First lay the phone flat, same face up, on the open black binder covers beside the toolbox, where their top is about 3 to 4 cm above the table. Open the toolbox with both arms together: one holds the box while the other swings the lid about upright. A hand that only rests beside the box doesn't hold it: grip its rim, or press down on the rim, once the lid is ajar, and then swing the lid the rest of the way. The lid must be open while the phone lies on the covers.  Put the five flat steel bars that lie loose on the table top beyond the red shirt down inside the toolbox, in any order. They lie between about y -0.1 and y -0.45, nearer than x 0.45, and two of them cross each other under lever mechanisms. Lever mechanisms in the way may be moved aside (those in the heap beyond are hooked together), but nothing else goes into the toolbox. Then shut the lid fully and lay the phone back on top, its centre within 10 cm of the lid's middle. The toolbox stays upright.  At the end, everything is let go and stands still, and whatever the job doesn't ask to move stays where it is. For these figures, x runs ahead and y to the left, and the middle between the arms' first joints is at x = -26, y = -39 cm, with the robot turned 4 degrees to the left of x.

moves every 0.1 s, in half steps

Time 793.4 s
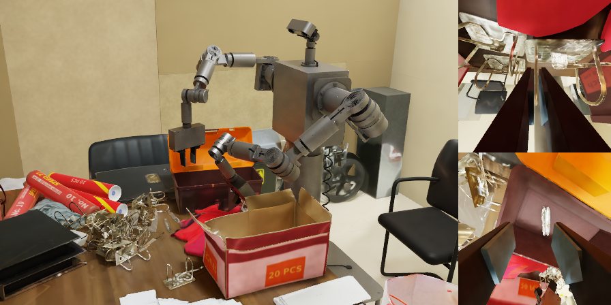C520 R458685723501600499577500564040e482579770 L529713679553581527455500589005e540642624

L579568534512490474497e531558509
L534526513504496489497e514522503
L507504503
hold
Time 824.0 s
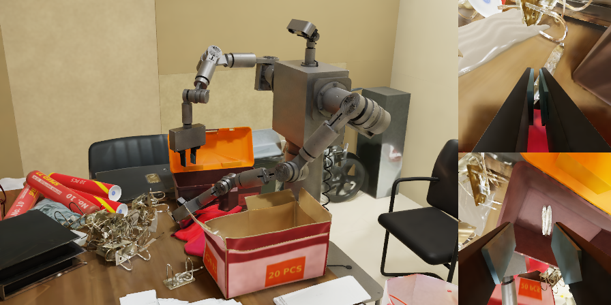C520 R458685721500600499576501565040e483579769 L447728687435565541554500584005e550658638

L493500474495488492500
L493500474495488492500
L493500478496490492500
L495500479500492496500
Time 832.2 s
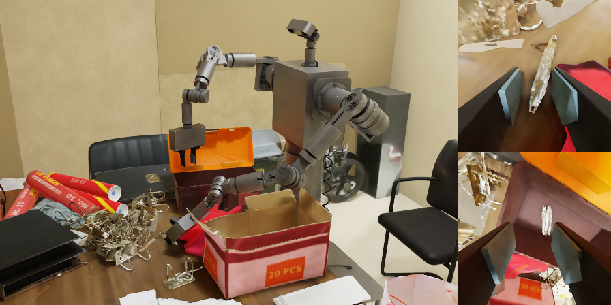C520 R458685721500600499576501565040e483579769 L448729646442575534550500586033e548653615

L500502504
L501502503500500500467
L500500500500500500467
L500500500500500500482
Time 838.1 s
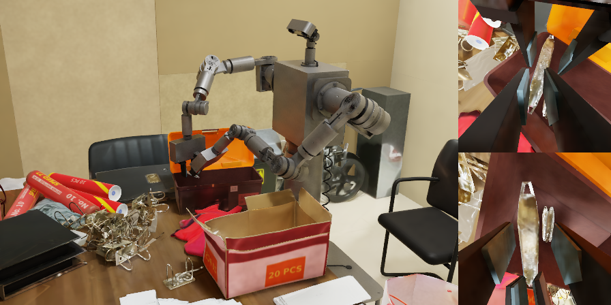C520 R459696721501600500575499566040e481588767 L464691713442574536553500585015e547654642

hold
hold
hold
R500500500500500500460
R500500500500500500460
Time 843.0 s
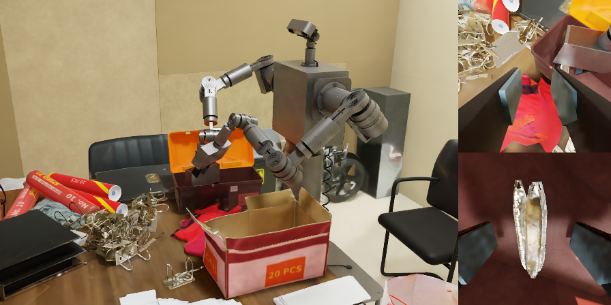C520 R473728724501600500574500568082e478611769 L471680686452582531555500584033e541642616

hold
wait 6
R493486497e497490501
R479450494501502503500e497462501
R464402489500504504500e497426503
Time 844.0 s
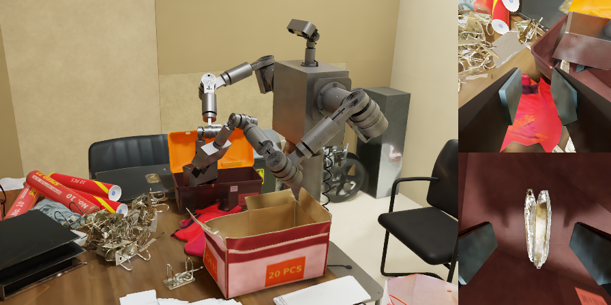C520 R470720722499600500574500567082e478605769 L471680686452582531555500584033e541642616

R459358485500504504500e502394507
R465326485e511372511
R484306486e523362517
R507302488497498501500e537362522
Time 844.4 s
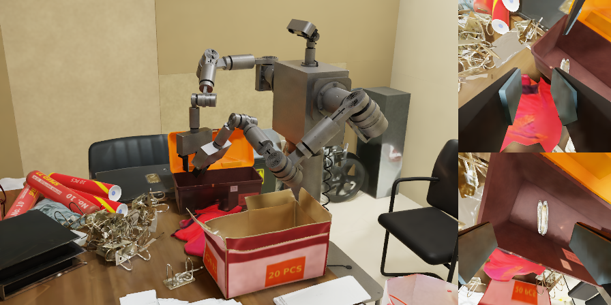C520 R466683720498600501575501566082e481579772 L471680686452582531555500584033e541642616

R531306492497494501500e550366525
R543324499497490501500e556380527
R554352503499490497500e556402527
R547390507499492497500e547428522
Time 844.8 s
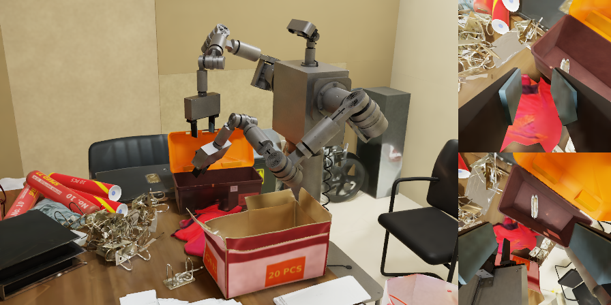C520 R476649721500600500571500571082e491556777 L471680686452582531555500584033e541642616

R528436504497494501500e530458516
R510476502e511484506
hold
hold
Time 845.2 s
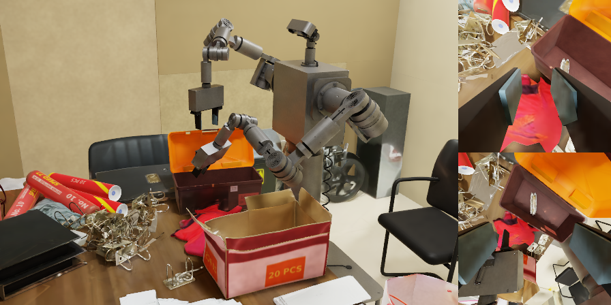C520 R478643721500600499569501572082e495552779 L471680686452582531555500584033e541642616

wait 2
R493502506502498501500e494502504
R471504527503494503500e482504521
R444510554502488507500e468504546
R424514578503484510500e457506569
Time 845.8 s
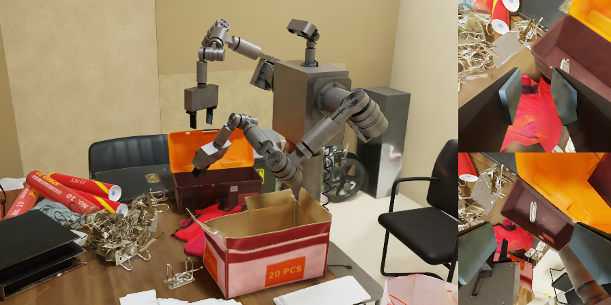C520 R470645729496600501564502577082e490553786 L471680686452582531555500584033e541642616

R411518601504480512500e451512591
R408522615504474512500e451518610
R413524625503470514500e455524622
R425528628503470514500e464530632
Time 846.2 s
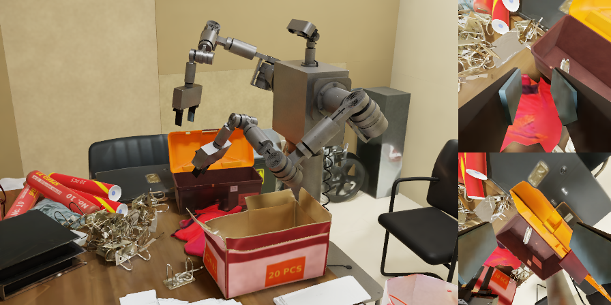C520 R450649754484599502546506589082e480557809 L471680686452582531555500584033e541642616

R439528623501468513500e477534632
R453524615501468513500e492536631
R468520603501468515500e503536623
R481518587499470515500e515534614
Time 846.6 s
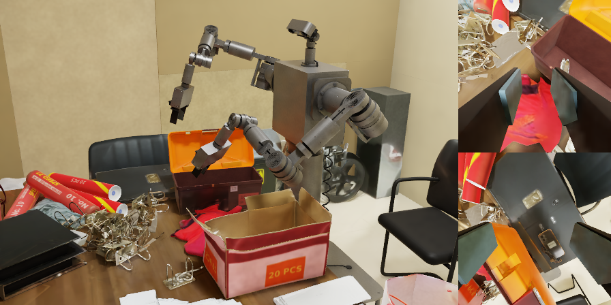C520 R441653775474596498523508597082e478563834 L471680686452582531555500584033e541642616

R490512573498474512500e520532601
R496506556498480510500e523528581
R499504542499486508500e521520559
R502502524499492504500e515510535
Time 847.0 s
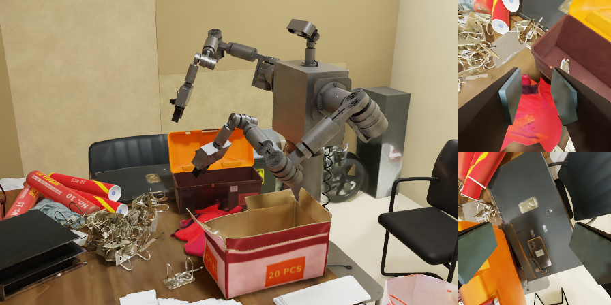C520 R440655788466594492505511599082e483569851 L471680686452582531555500584033e541642616

R501502509e506504513
hold
hold
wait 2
R505510498503496497500e496502494
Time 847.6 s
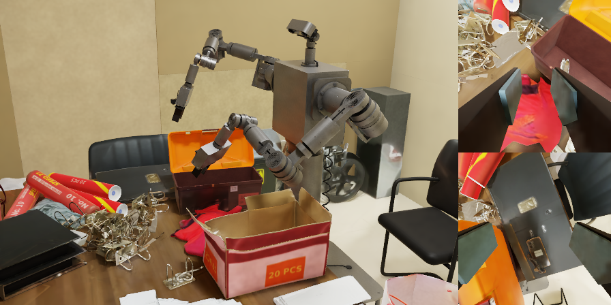C520 R440656789467594492504510599082e483570852 L471680686452582531555500584033e541642616

R520534492509486486500e482506474
R539560487516476474500e470512455
R554572482517470466500e462518441
R558570475513468464500e463520439
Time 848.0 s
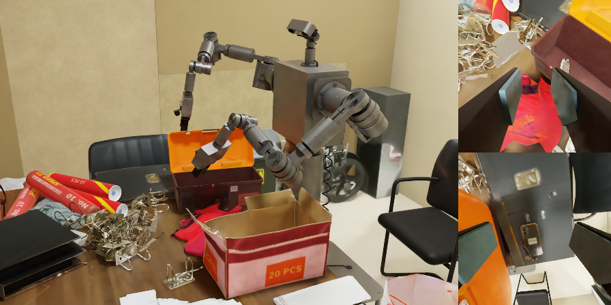C520 R449668785488599497485502599082e477572844 L471680686452582531555500584033e541642616

R555558473509472469500e469520446
R537536482505482481500e482514463
R514512492501494492500e494506487
hold
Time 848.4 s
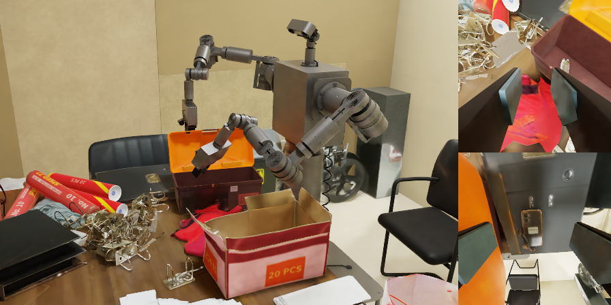C520 R455675782500600499475501597082e473575837 L471680686452582531555500584033e541642616

hold
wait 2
L502500501500502500500e501500498
L505504508500510500500e499498497
L508508518501518498500e496494500
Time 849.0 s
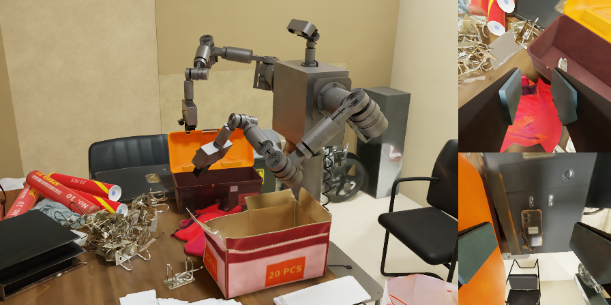C520 R455675782500600499475501597082e473575837 L472680689455582534560499580033e541642616

L509512527500524496500e493488502
L513512533501528496500e492484504
L514510537503532497500e491484501
L513506539505534498500e490480503
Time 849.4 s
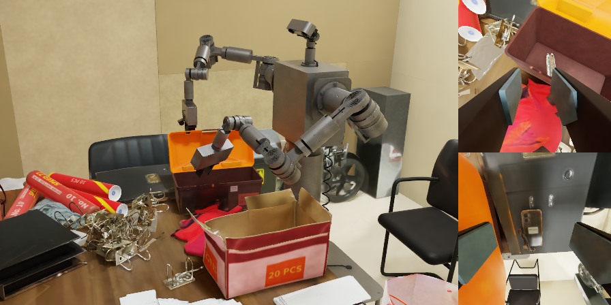C520 R455675782500600499475501597082e473575837 L475683696466583545576496565033e540639617

L512500543509534499500e489478502
L510494542512534502500e491478501
L504488540515532506500e491478501
L499482538514528507500e490478503
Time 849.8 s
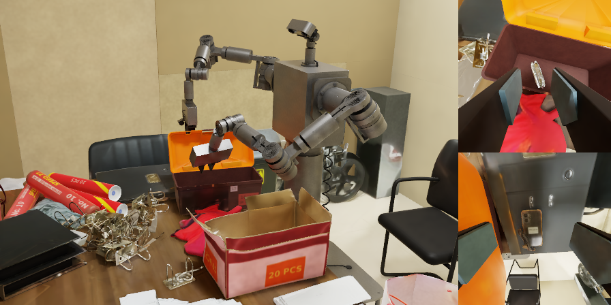C520 R455675782500600499475501597082e473575837 L477682705477577560590493543033e538635617

L494478534515524510500e490478503
L491476531517518511500e493480502
L486474527515514510500e493480502
L486474520513512511500e492480504
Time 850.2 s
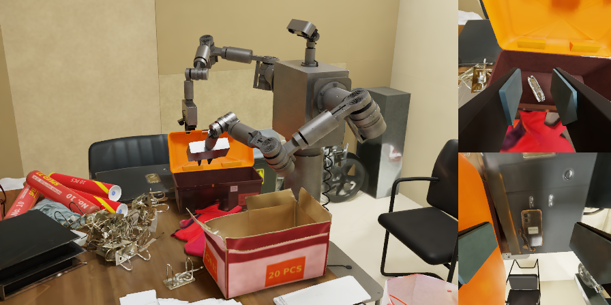C520 R455675782500600499475501597082e473575837 L475676712481567572596496529033e536631618

L486476516511508511500e495484502
L488484510508504507500e495488502
L492490505505502504500e497490501
L497496501e497492501
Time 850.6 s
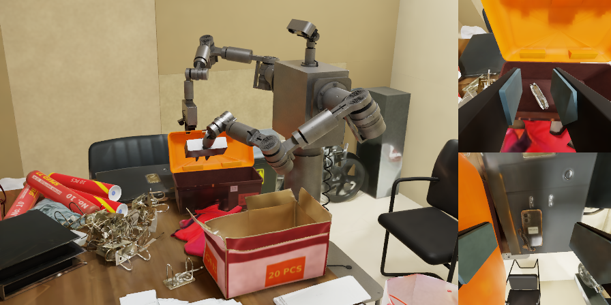C520 R455675782500600499475501597082e473575837 L473673714480563575597499526033e535629618

hold
hold
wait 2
R502496484e497496484
R506484443e492484446
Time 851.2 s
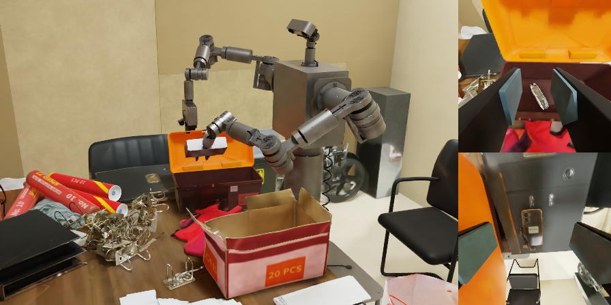C520 R456675782501600500475500597082e473575836 L472673714480562576597499526033e535629618

R516470395500502500500e492470401
R529460364e501460372
R542458358499500502500e513460366
R545464380e522466384
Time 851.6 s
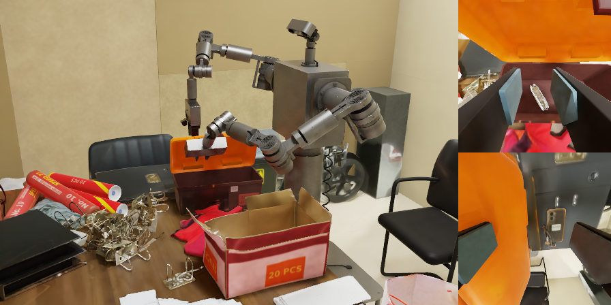C520 R463666753501600500477500597082e473567810 L472673714480562576597499526033e535629618

R535478423500500500500e519478426
R514492469e509492469
R502498494
hold
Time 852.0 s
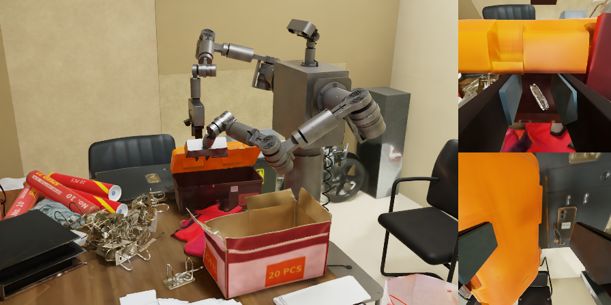C520 R466664745501600499476501597082e476565802 L472673714480563575597499526033e536629618

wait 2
L500508496e501504498
L502528484504502500500e507514488
L505548470508504501500e513524477
L506558462508504501500e519528473
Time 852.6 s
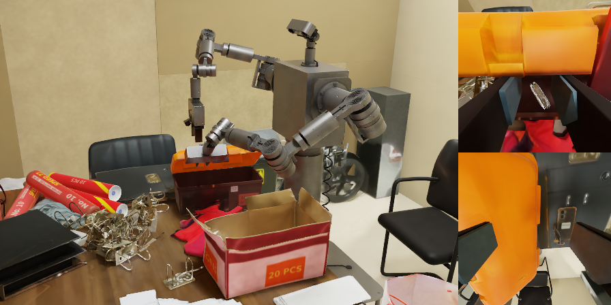C520 R466664745501600499476501597082e476565802 L473680710482559579597500523033e537632616

L507554464506502500500e517526477
L503536475504500501500e513518483
L500516487e506506489
L501502496
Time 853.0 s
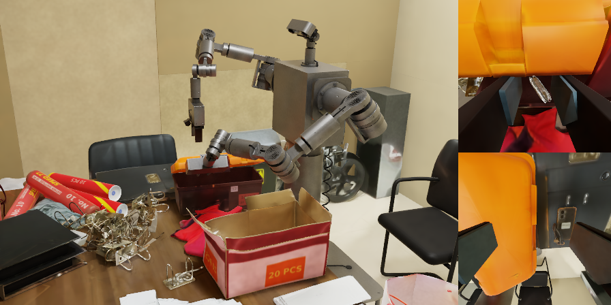C520 R466664745501600499476501597082e476565802 L474687705482557580597499522033e539636613

L500500500
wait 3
L501510496e503504499
L504534489e504512500
L507558481504502500500e507520503
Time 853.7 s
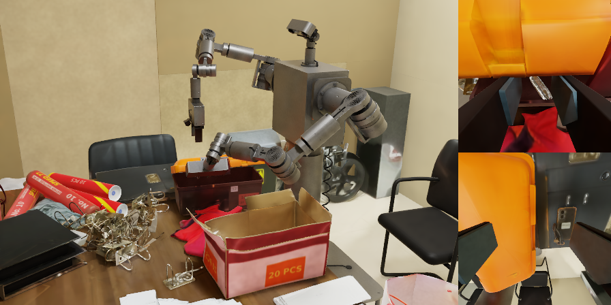C520 R466664745501600499476501597082e476565802 L474691704482556581598500522033e540637613

L508574473506500500500e509522503
L507576470e509524503
L507562475504498501500e506516507
L503538482e505510504
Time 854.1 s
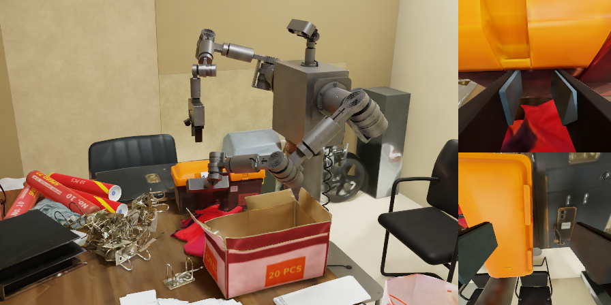C520 R466664745501600499476501597082e476565802 L475702699480553583597501523033e542642614

L503522491e501502503
L506542483e502508505
L502514494
hold
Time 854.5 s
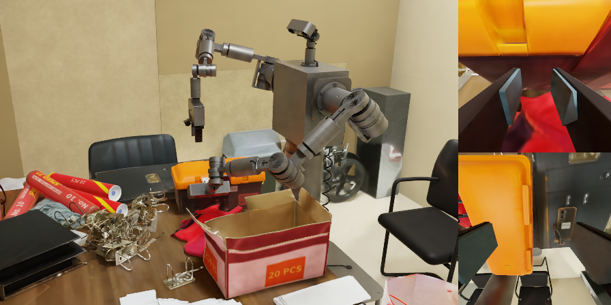C520 R466664745501600499476501597082e476565802 L476707697480554582597500523033e542642613

hold
hold
L502494494e501498492
L506478477494502498500e505490470
L510462457489502496500e510482450
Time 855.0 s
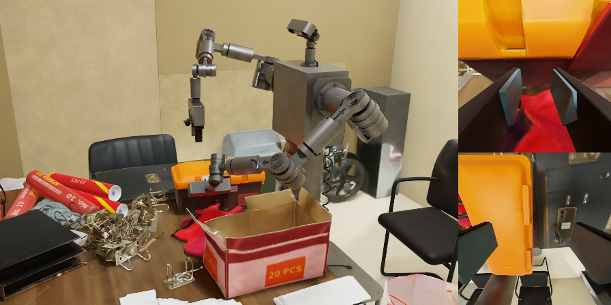C520 R466664745501600499476501597082e476565802 L477703694482556581597499522033e543641610

L510454444488500498500e514476439
L511458448487498500500e514478445
L507470464491500501500e509482463
L503488486e503490486
